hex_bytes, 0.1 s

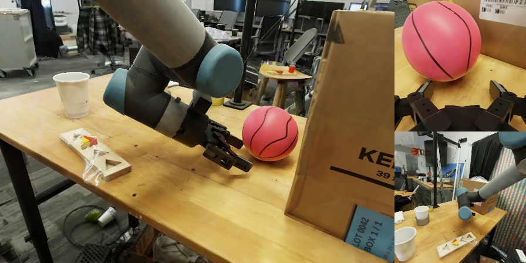R 115 292 490, 89 46 2, 3 -1 -100, 85. Camera 312, 3 44 90, 100 -6 0

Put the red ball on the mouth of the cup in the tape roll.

800800800800800800009
